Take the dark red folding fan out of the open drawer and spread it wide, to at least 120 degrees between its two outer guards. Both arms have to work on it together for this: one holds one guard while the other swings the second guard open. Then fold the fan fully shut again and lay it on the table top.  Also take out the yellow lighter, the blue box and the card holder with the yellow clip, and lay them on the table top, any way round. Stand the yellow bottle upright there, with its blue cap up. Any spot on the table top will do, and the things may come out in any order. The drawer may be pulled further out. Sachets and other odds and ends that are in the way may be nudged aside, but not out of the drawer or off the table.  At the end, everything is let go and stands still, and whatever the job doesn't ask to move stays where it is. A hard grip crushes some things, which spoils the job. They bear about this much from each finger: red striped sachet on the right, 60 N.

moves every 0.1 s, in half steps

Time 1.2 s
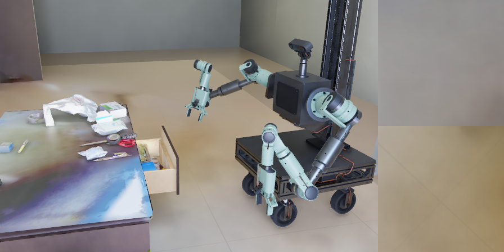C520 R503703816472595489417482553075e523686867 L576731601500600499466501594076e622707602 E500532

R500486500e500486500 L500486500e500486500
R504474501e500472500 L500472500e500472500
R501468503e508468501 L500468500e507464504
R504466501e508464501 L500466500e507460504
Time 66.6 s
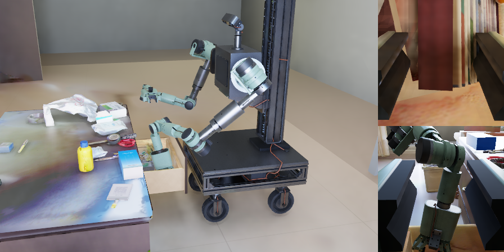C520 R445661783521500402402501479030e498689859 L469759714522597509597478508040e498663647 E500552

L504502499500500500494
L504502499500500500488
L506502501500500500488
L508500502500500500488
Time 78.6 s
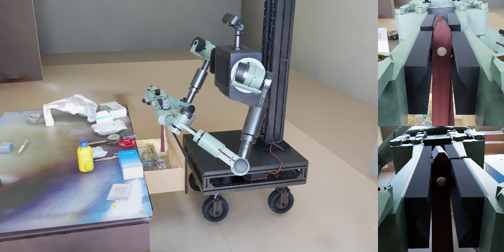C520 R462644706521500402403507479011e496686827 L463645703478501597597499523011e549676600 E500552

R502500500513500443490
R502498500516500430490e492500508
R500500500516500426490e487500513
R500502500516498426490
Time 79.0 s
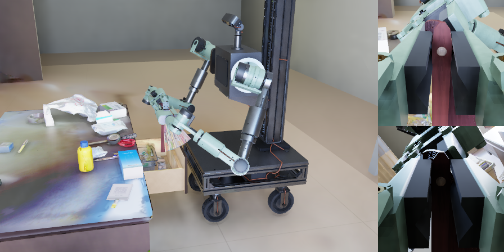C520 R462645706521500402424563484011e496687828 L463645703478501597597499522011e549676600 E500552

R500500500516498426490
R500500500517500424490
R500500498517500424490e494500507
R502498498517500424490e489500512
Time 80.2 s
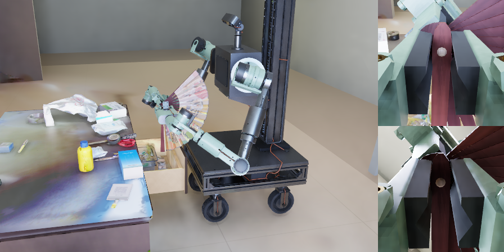C520 R462645706521500402567573515011e497686826 L463645703477500597597499523011e549676600 E500552

R502500498504500482490e488500516
Re484502519
hold
hold
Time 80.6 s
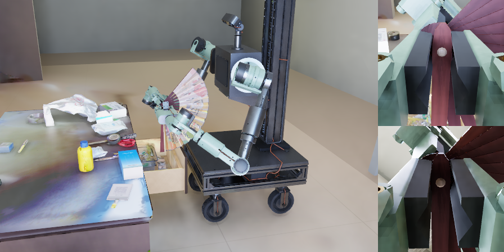C520 R462645706521500402570569515011e496687828 L463645703477500597597499523011e549676600 E500552

hold
R500498500496500520490
R500498500491500539490
R500500500487500557490
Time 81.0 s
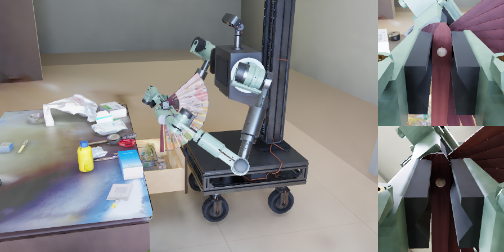C520 R462645706521500402554583512011e495687829 L463645703477500597597500523011e549676600 E500552

R500500500484500570490e476500527
R500500502484500574490e473500529
R500502502483500576490
R500500500483500576490
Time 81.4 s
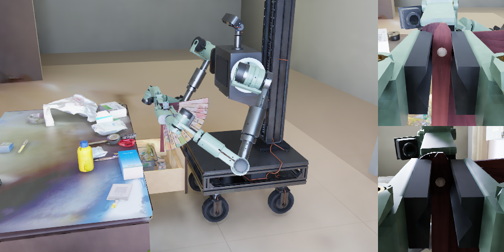C520 R462645706521500402498600499011e491687834 L463645703477500597597500523011e549676600 E500552

R500500500483500576490
R500500500483500576490
R500500500483500576490
R500500500483500576490
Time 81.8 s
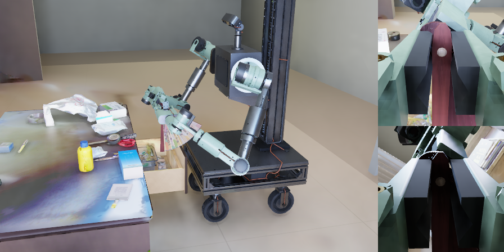C520 R462644706521500402447584488011e489686836 L463645703477500597597500523011e549676600 E500552

R500500500483500576490
R500500500484500574490
R500500500484500572490
R500500500486500562490
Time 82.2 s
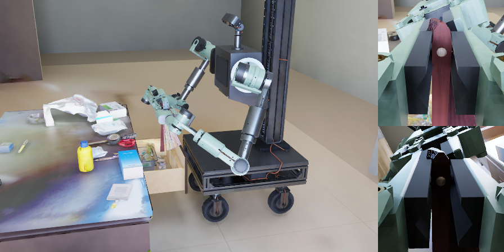C520 R462644706522500402408532479011e486686839 L463645703477500597597500523011e549676600 E500552

R500500500488500553490
R500500500491500541490
R500500500493500531490e504502499
R500500500495500523490e507502497
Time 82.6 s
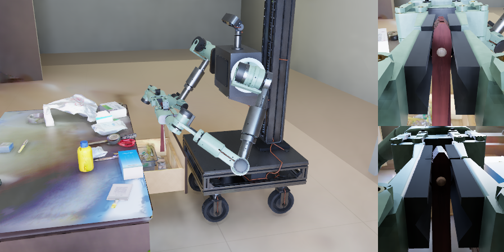C520 R462644706522500402402504478011e485685839 L463645703477500597597500523011e549676600 E500552

R500502500496500518490
R500500500498500510490
hold
hold
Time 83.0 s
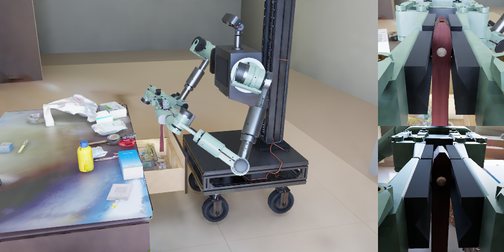C520 R462644706522500402402497478011e486686839 L463645703477500597597501523011e549676600 E500552

hold
hold
R500500500500502502520
R500500500500500502520
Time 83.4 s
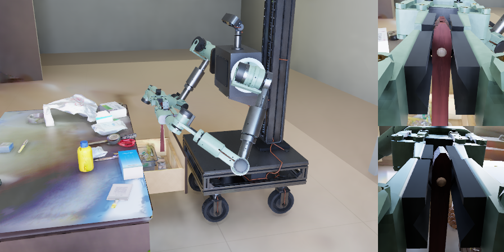C520 R462644706521500402402495479018e486686840 L463645703477500597597499523011e549676599 E500552

R494500529500500500517
R487502557500500498506
R486510564506506493540 L496500481471502502490
R488518563513512487540 L492500461443504500490
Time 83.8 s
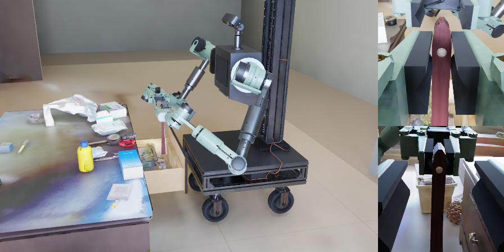C520 R460645717519502402402499481048e486687848 L463646701479515597598500521011e543669593 E500552

R490528561521520478535 L486496452436504504490
R491536559527526471517 L488498452434504504490
R491540559529526470507 L486496452434504504490
R491540559531526470500 L484492451436504504490e382378496
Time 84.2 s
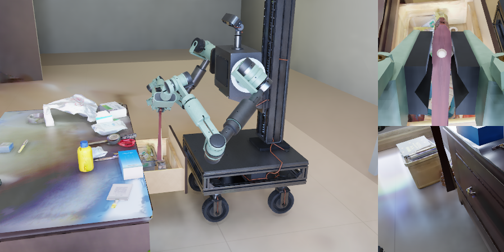C520 R459652730504520402403524501072e489687859 L461646691482560578598509515011e519640581 E500552

R491540557531526472500 L486490452436504504490e382384523
R492540556529526472500e497498505 L485490456436506504490
R493544552529528472500e492496492 L483492455436506502490
R493546550531528472500 L483492457436506502490
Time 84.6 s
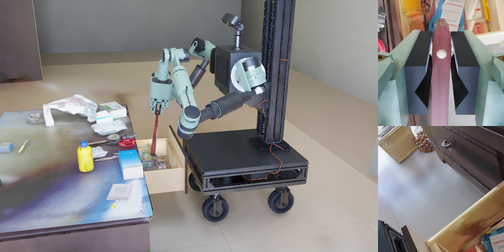C520 R457662742491543410415543529072e487686861 L459646680484590541599515505011e497617588 E500552

R495552552531526470500 L478492452442506502490
R495558552529526470500 L471492444451504501490
R495566550529526470500 L456498431471502502490e484478519
R496570546529526470500 L444502418489502502490e512508484
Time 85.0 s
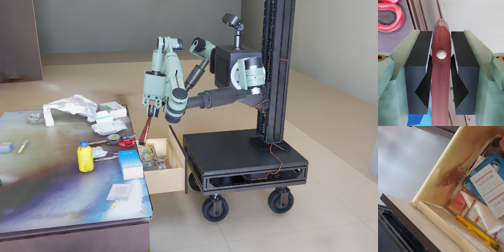C520 R456676754487564425435552555072e483685858 L450645668484598514599516497011e487604597 E500552

R499574543529526470500 L439508415494498499490
R499576541529526470500 L434508416492498498490
R500576539529526470500 L432506418492500500490
R500578539529526470500 L432508418494498501490
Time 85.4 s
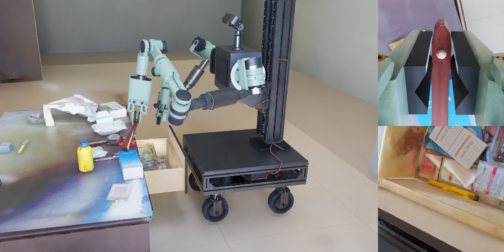C520 R456693763491582444461549578072e482685853 L436647649485598509599516496011e490604593 E500552

R500576539530526468500 L434508418494498501490
R499576541530526468500 L434508418494500501490
R501542523516516483500 L434510418494500499490e494498507
R501508504 L434510420492500498490e489498514
